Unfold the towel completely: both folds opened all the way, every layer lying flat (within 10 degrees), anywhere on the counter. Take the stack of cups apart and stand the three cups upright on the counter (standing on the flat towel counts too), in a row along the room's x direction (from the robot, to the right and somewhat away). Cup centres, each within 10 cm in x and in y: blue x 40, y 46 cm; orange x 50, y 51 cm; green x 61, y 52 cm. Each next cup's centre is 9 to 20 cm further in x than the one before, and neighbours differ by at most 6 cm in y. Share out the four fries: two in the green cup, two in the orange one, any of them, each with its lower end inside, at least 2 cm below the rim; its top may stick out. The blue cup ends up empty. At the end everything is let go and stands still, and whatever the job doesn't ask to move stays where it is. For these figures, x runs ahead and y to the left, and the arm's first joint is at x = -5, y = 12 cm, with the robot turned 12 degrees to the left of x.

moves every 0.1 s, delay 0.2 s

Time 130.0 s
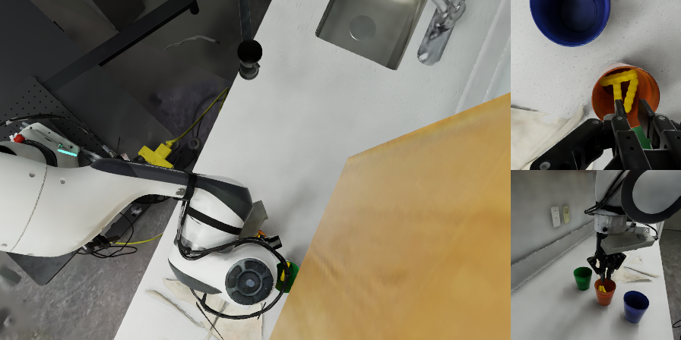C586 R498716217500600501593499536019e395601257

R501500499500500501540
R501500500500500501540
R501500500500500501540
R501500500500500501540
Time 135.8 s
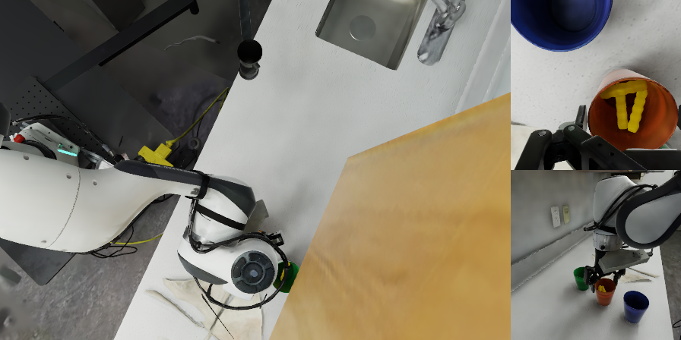C586 R499728217500600500593501536085e401605256

R500500500500500500460
R500500500500500500460
R500500500500500500460
hold
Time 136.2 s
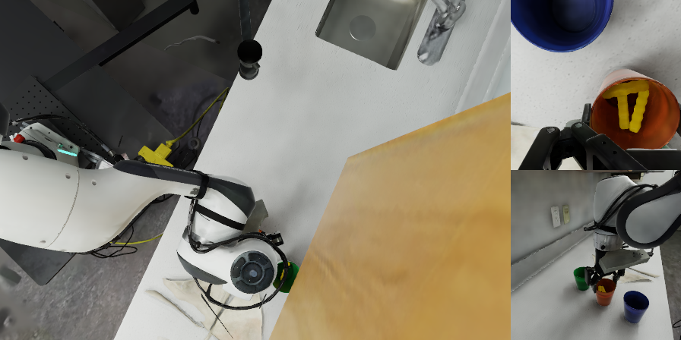C586 R498728217500600500593501536079e401605256

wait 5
R500498500
R500497500
R500493500501500498490
R501489500502500495490
R501487500505500488490
R501486499507500482490
R500489499509500474490
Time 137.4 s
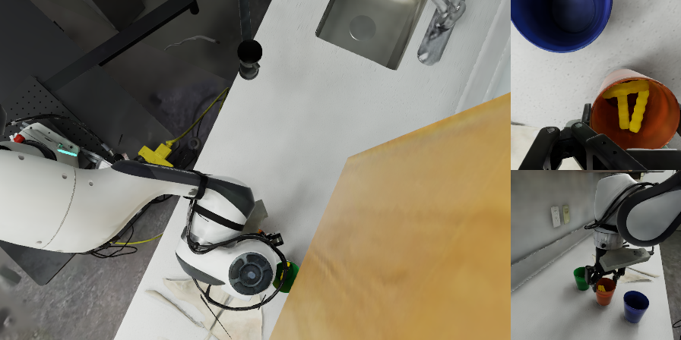C586 R499726217503600502593497536079e399604256

R499491500510500469490
R497492500511501467490
R495493499509501469490
R496493498506501476490
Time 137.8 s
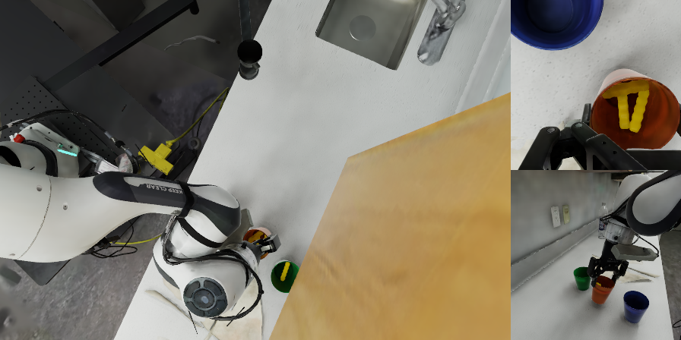C586 R501724218532594515588465533079e393600254

R498493498505500475490
R501491499507500472490
R503491499508500471490
R502492498509500471490
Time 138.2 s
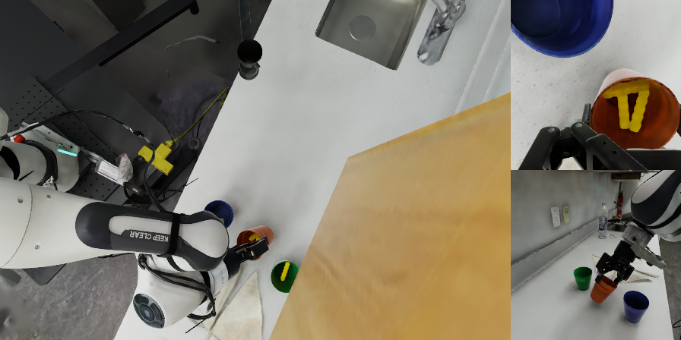C586 R500722218556580523575440528079e388598251

R503492497507500477490
R504492497505500483490
R506494500503499490490
R507496503502499494490
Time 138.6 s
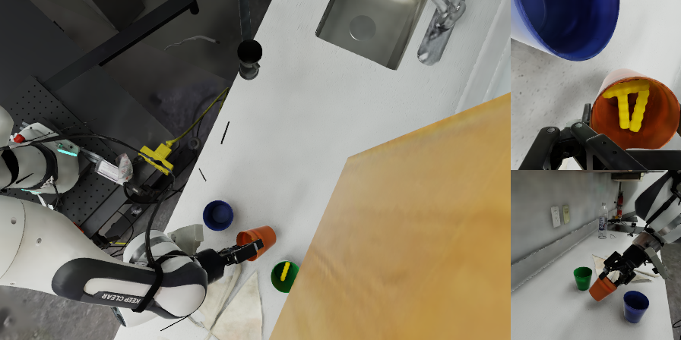C586 R499721217574562527558421522079e387598248

R507497503501499497490
R506498502
R505499501
R505499500
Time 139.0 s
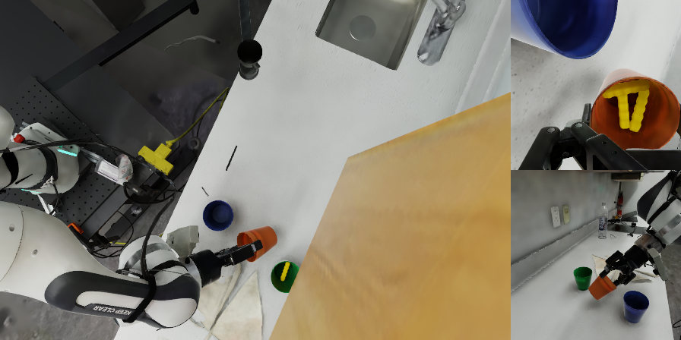C586 R499720218576559528555419522079e386598248

R504499499
R504500498
R503500498
R503501498
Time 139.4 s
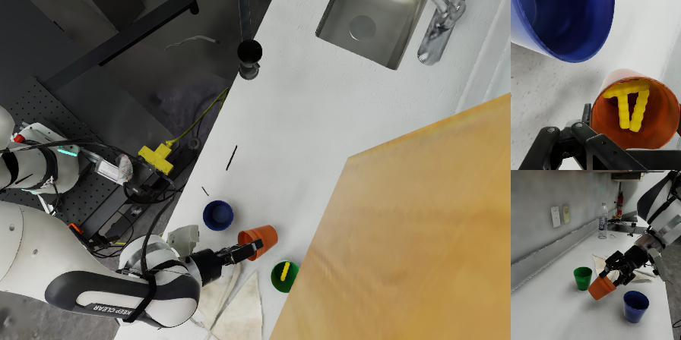C586 R500720218576558529554419521079e386598247

R503501498
R502502499
R502502499
R501503500
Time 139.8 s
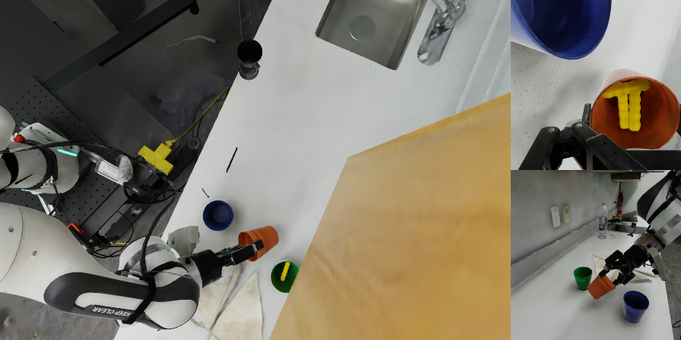C586 R500719218577558529554418521079e386598247

R501502500
hold
hold
hold
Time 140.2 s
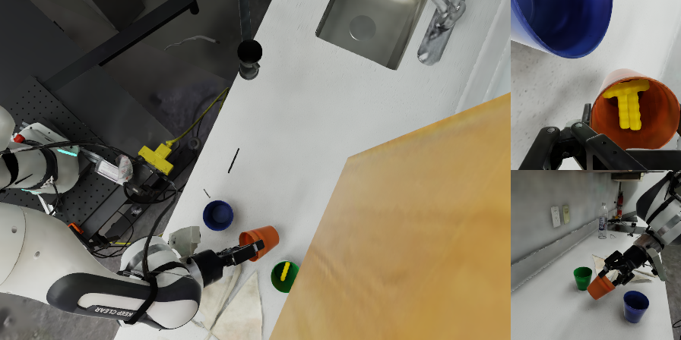C586 R501720218576558529554418521079e387599247

hold
R499499500501500498490
R499499500501500497490
R499499500503500493490
R498499500504500489490
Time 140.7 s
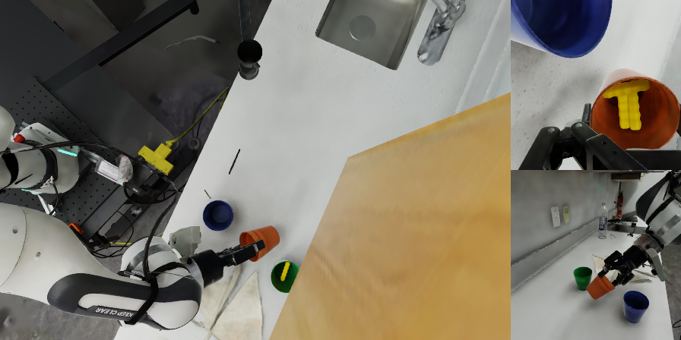C586 R501720218577557529553418521079e387599246

R497500500505500487490
R495501500506500486490
R494501500505500489490
R495501500503500492490
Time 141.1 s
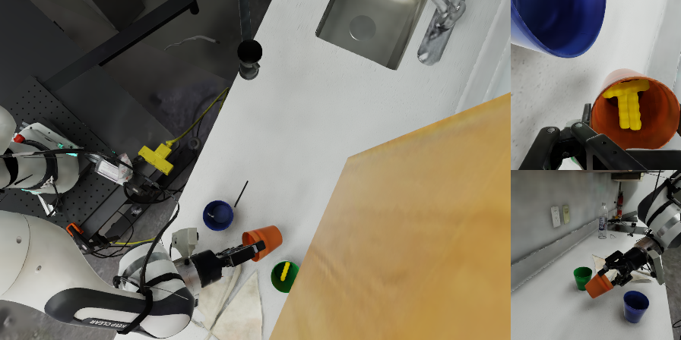C586 R502719218584545532542411516079e388600244

R495501501502500495490
R496500502
R496499503
R495499503
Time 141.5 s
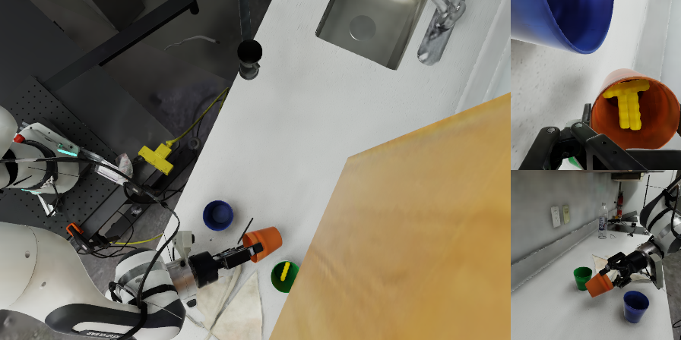C586 R502719217587538533535407514079e389601242

R495500502
R495500502
R496500502
R497499502
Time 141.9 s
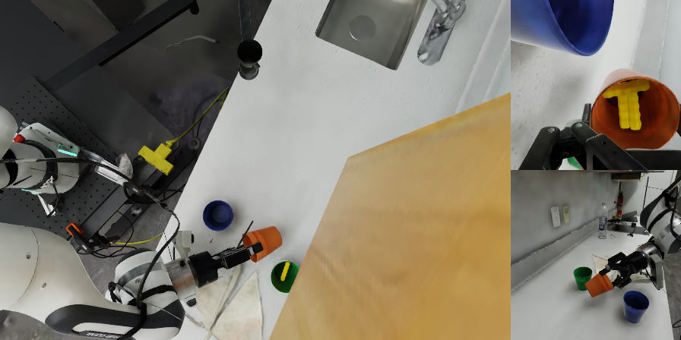C586 R501719217587537533535407513079e389601242

R499498502
R500497502
R500497502
R500497501
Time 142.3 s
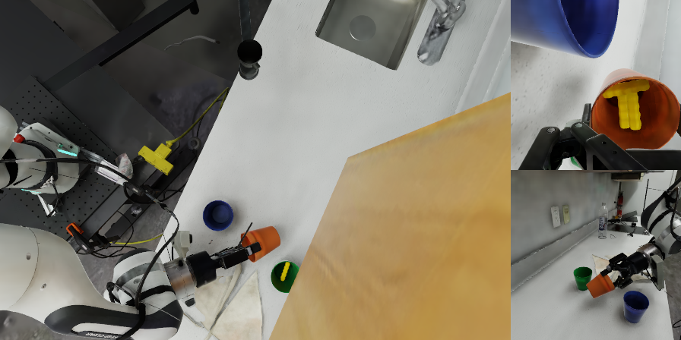C586 R501720217587537533535407513079e389601242

R499498500
hold
hold
hold
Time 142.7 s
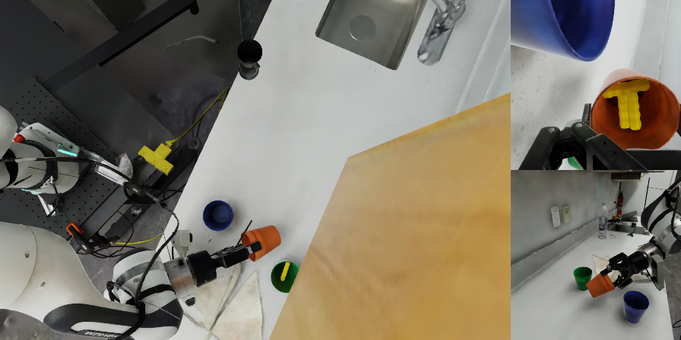C586 R501719218587537533535407514079e389601242

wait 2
R500500500500500499490
R500499500501500498490
R501497500502500494490
R501495500504499490490
R500494499504499487490
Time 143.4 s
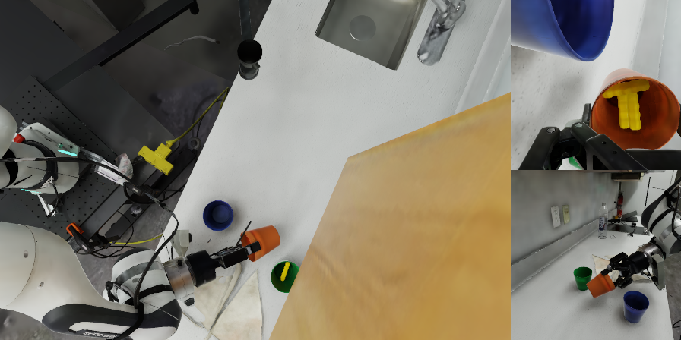C586 R501718218587536533534407513079e388601242

R499496497505500485490
R500500496504500487490
R501503496503500490490
R502505496502500494490
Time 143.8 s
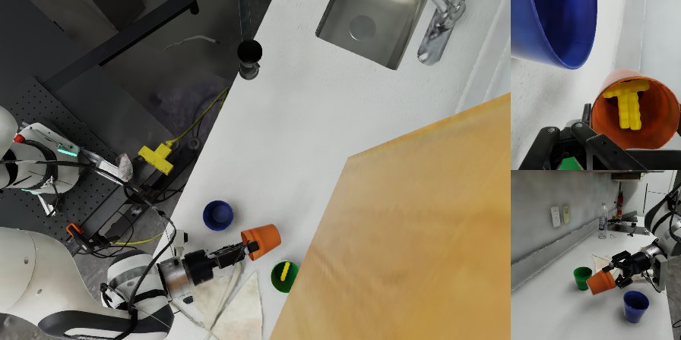C586 R500715219591523535522403508079e389601240

R503505497501500496490
R503504497
R503504497
R503504497
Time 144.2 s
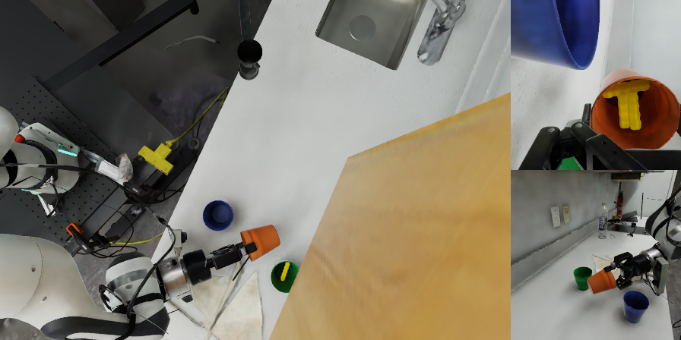C586 R500715219592519535518402507079e390603238

R503504497
R503503498
R503501499
R503500500
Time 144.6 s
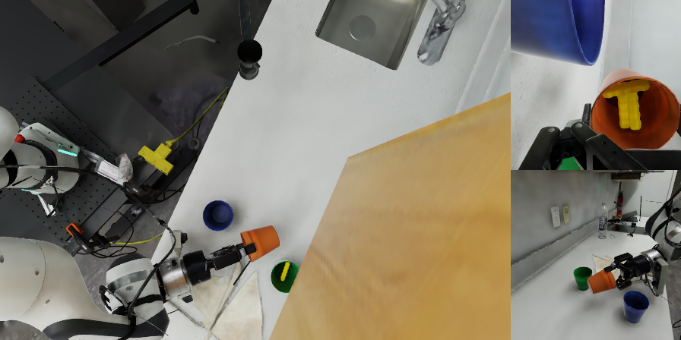C586 R500716218592518535516402506079e390604237

R502499501
hold
hold
hold
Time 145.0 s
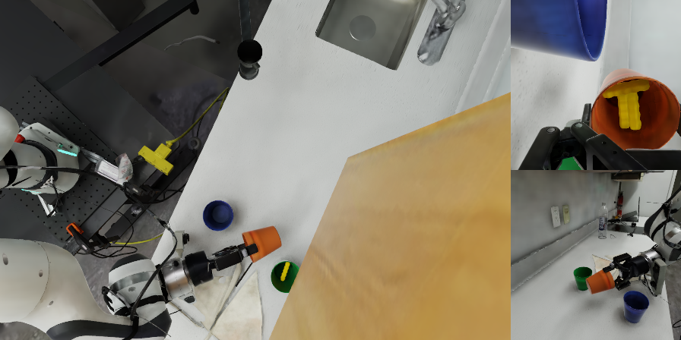C586 R501716218592517535516401507079e391604237

hold
R499497500502500502490
R499494500504501502490
R499486501510502505490
R499478501515503506490
R498471501521504509490
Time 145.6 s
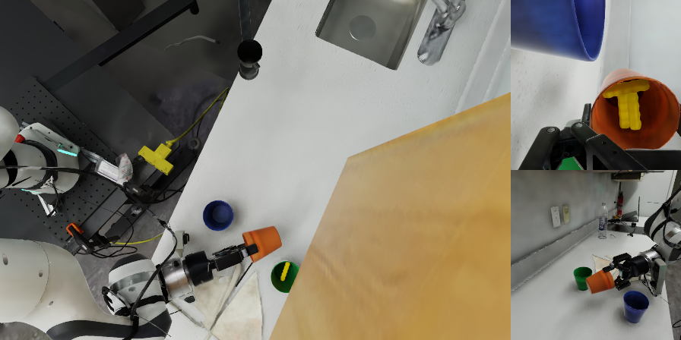C586 R501716217592517535517401504079e390604237

R497468501525504511490
R495473502528505513490
R493480503530505514490
R491488505532505515490
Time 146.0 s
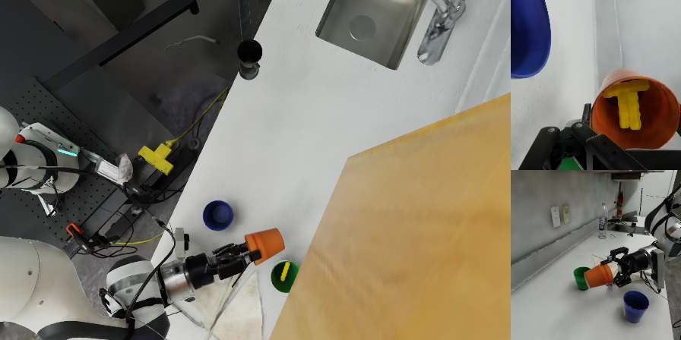C586 R503708216593515535522405480079e388602239

R491494506533504516490
R491497505533504516490
R491497505533504516490
R492496504533505516490
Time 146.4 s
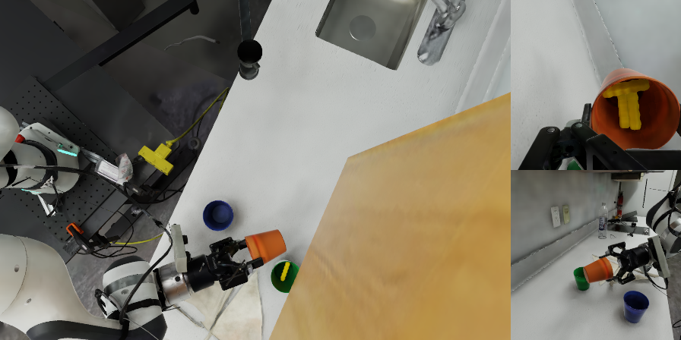C586 R503705216593514535531419450079e386601240

R492495505533505516490
R492495505531504516490
R492495505528504515490
R492496505522503512490
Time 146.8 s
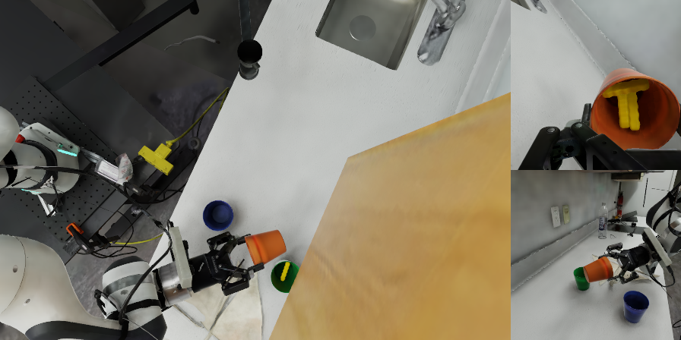C586 R503705216593514535536445425079e386600240

R492497505516502510490
R491498505510501508490
R491499504506500506490
R491498504503500505490
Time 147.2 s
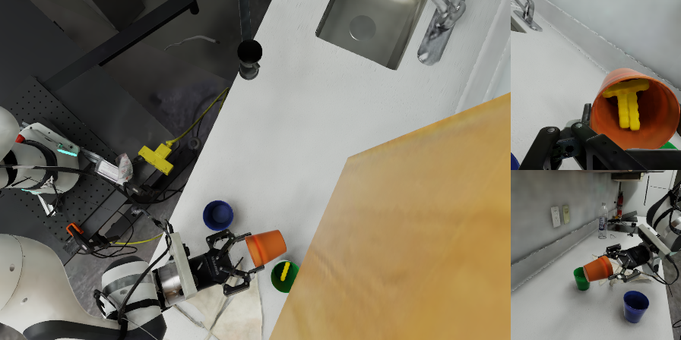C586 R503704216593514535537462415079e386600240

R492498504502499504490
R492498505501499504490
R493497504501499503490
R495497503
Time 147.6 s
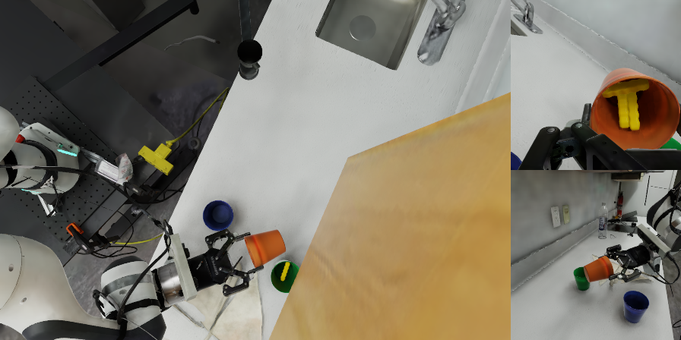C586 R502705217592516535538465414079e385600241

R497498502
hold
hold
R501502500
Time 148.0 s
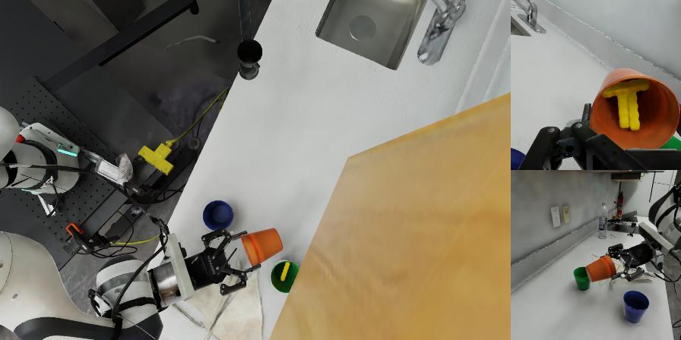C586 R501703218592517535539466414079e383598242

R502502499
R502502499
R502502499
R502502499
R502502499
R502502499
R502502499
R502502499496499501490
R502502499493498502490
R502503499484495504490
R502502500477492505490
R502501501468489506490
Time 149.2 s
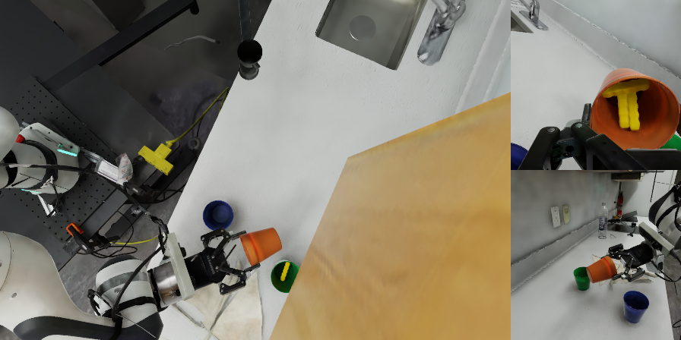C586 R500705217591521536542463417079e383598243

R502499502462487507490
R501497503459485508490
R500496504458484508490
R500496504458482504490
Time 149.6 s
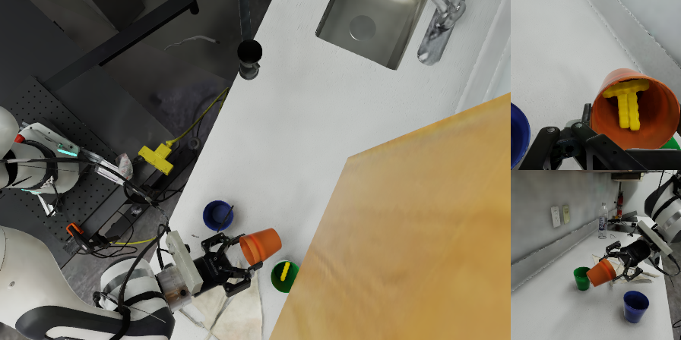C586 R501708217584540537555443439079e382597246

R499497503459480501490
R498499502462477496490
R497500501464474494490
R497501500465471491490
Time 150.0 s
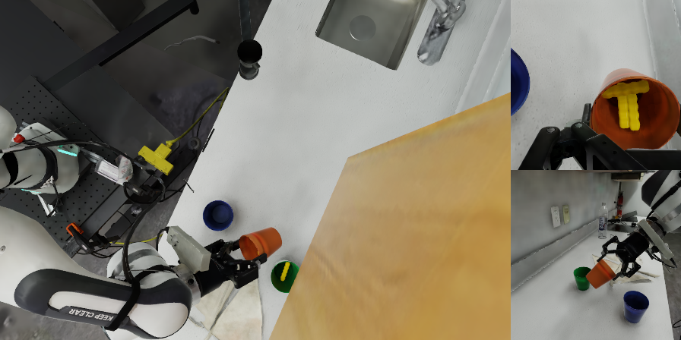C586 R501707218575557532565427477079e380595250

R498501500465470490490
R499501501466469490490
R499501500466469490490
R500501500466468489490
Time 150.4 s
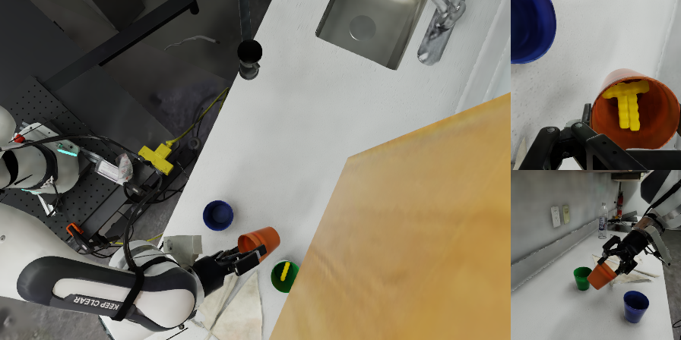C586 R500708218571562533558422522079e380595250

R501502500467468489490
R501502500467468487490
R501503501468468486490
R501503501469468484490
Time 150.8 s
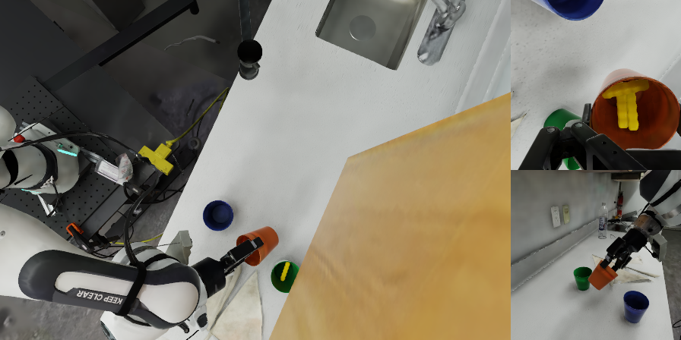C586 R500708218567565534537430562079e380595250

R501503501470467483490
R502503501471467482490
R502502501472466481490
R502501501473465480490
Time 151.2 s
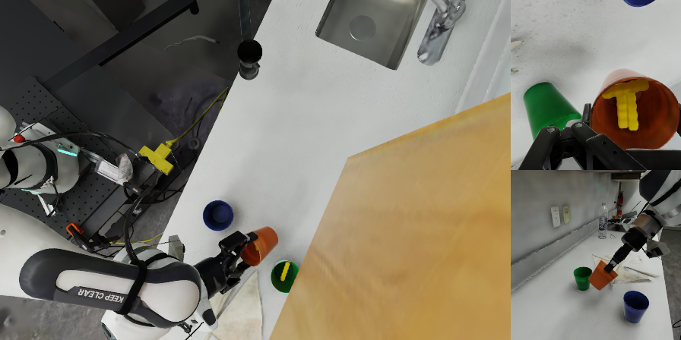C586 R500708218567566534504451587079e380595250

R502500501474465480490
R501500500475467479490
R501499500476468479490
R501499501481473477490
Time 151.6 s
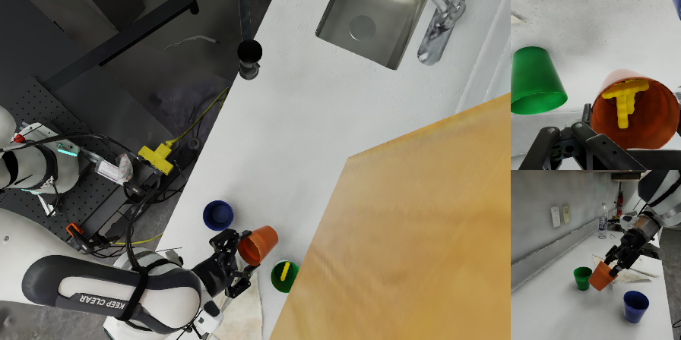C586 R500708218567564538467479592079e381596249

R502497501485477475490
R503496500491482472490
R504495499495486470490
R503495499498490471490
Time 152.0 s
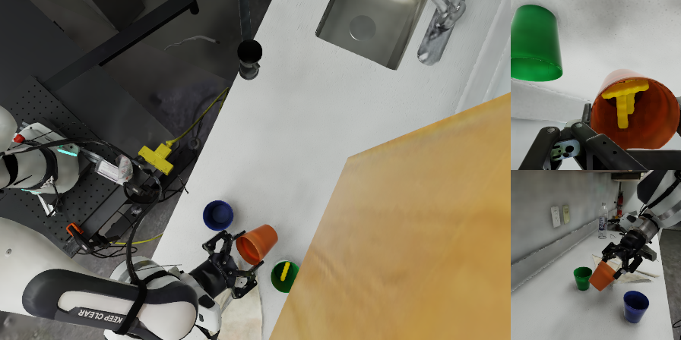C586 R500708219569557545444504583079e382597246

R503495499500492473490
R502495500500494478490
R503495500500495482490
R503494500499497488490
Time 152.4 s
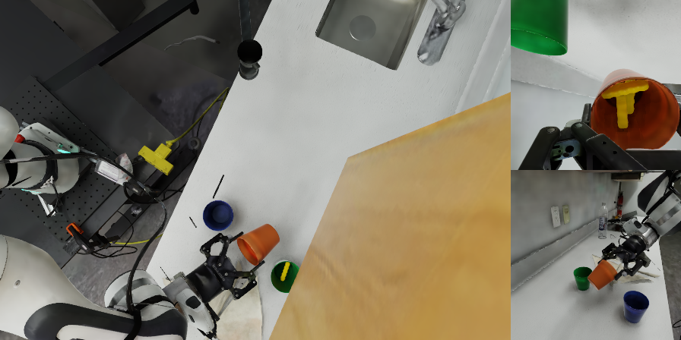C586 R500708218576539551439518577079e384599242

R504493500499499491490
R505492499500499493490
R504492499500500494490
R504493499500500495490
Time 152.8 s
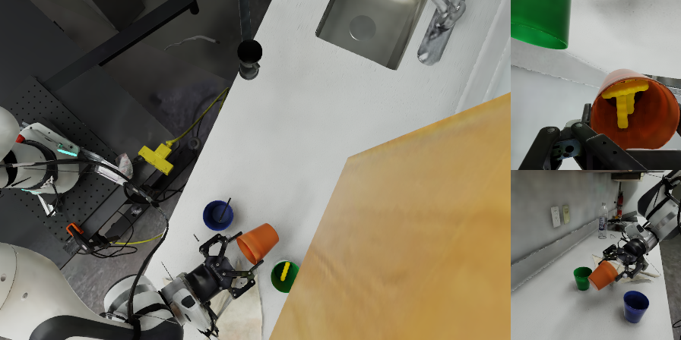C586 R499708219578535553439522576079e386600240

R503496498500500496490
R502498499
hold
hold
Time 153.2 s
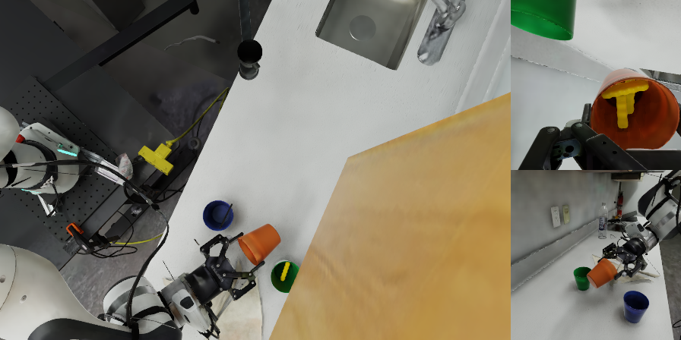C586 R500706218579531553440525576079e386600239

R501501502
R501501502
hold
hold
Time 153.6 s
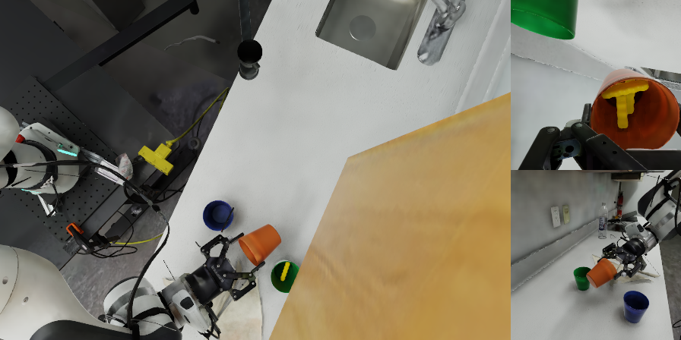C586 R501706218579531553440525576079e386601239

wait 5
R499501500499501503490
R499502500499502506490
R499505499497505515490
R499507499495507523490
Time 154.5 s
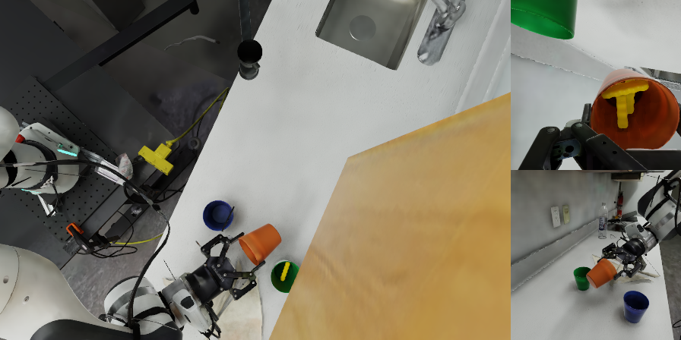C586 R501707218579531553440525576079e386600240

R498506501493509531490
R497503502492510536490
R496501502492514537490
R495502500493518537490
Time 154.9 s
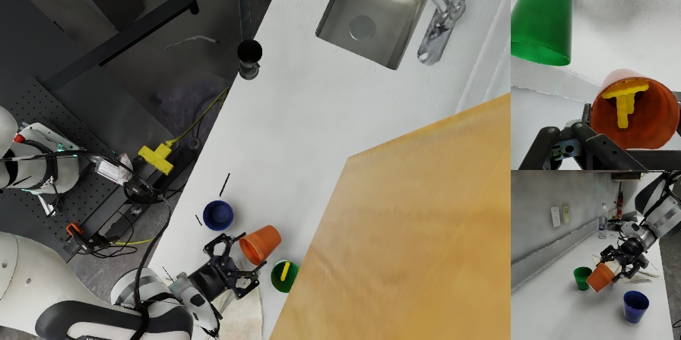C586 R501712218571553546440512579079e386599244

R495505498494523534490
R495507497496526532490
R496509496496529531490
R496509495497529528490
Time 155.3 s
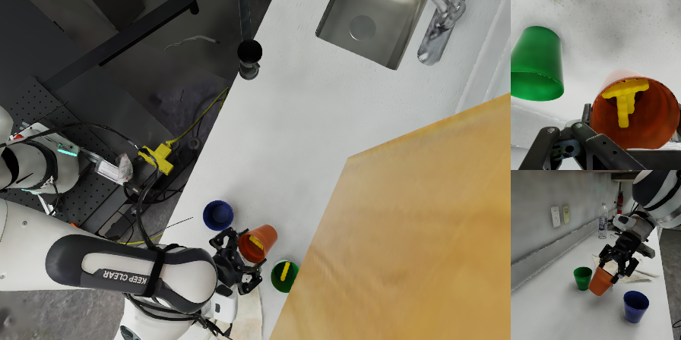C586 R500714219553579531453496588079e385597250

R497505493497524521490
R499507492496525520490
R500510490496527522490
R501514491495530524490
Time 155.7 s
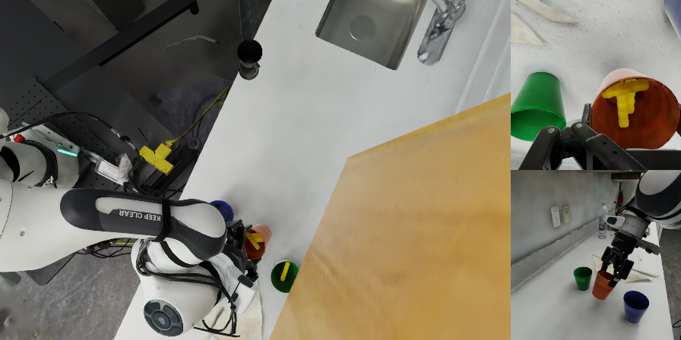C586 R499717219536591519478488597079e387597253

R502517494495531525490
R503519495495530524490
R503520494494528522490
R504519493494523518490
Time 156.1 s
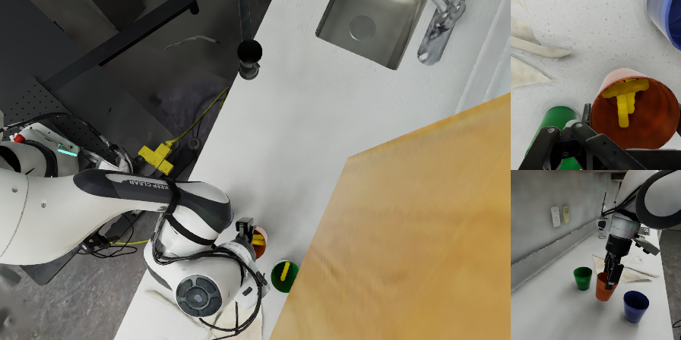C586 R498721219516598508509491599079e391599254

R504517492494519514490
R503514492496512509490
R502511492497507506490
R500507492497504504490
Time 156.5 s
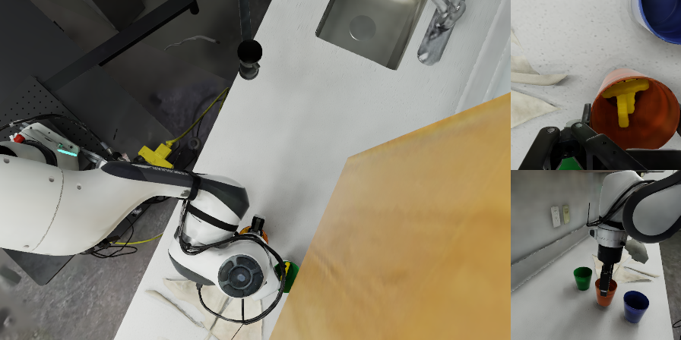C586 R499727219503600502529497596079e398603256

R499503493498503503490
R498503494498502502490
R497503495498501502490
R497503496498501502490
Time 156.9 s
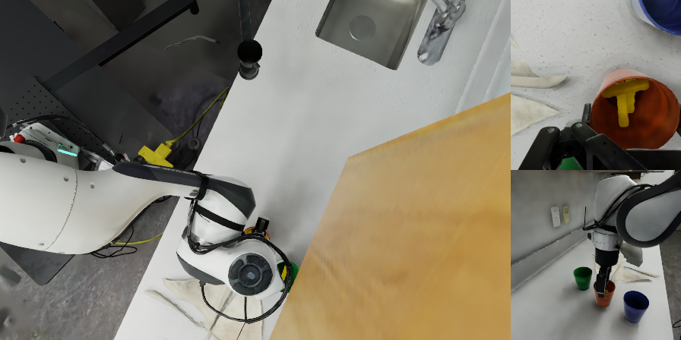C586 R499728218501600502532498595079e401605256

R497503496498501502490
R497503496498501502490
R498503496
R498502497
R498502498
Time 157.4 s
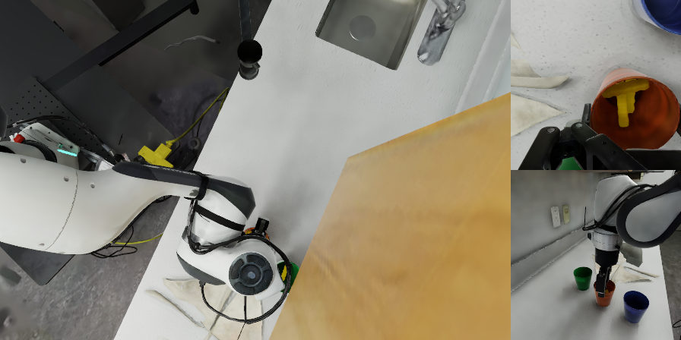C586 R499728217501600500532499595079e401605256

R499502499
R499502499
R499502500
R499502500
